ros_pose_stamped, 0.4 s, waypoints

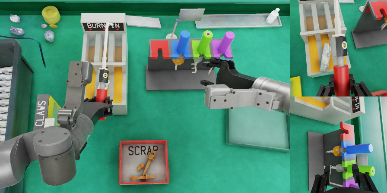R 441 -150 281, 59 54 -60, 72 -1 70, 41. L 394 119 229, 67 -18 -72, -13 -98 13, 26. Camera 155 24 838, 38 -3 -93, -2 -100 2
right_pose: {position: {x: 0.4405, y: -0.1503, z: 0.2814}, orientation: {x: 0.555, y: 0.701, z: 0.442, w: 0.071}}
right_gripper: {position: 0.0412}
left_pose: {position: {x: 0.3936, y: 0.1189, z: 0.2294}, orientation: {x: 0.925, y: -0.037, z: 0.368, w: 0.083}}
left_gripper: {position: 0.0259}

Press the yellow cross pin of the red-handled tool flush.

right_pose: {position: {x: 0.4406, y: -0.1502, z: 0.2815}, orientation: {x: 0.556, y: 0.701, z: 0.441, w: 0.070}}
right_gripper: {position: 0.0420}
left_pose: {position: {x: 0.4729, y: 0.0998, z: 0.2731}, orientation: {x: 0.809, y: -0.123, z: 0.565, w: 0.106}}
left_gripper: {position: 0.0000}
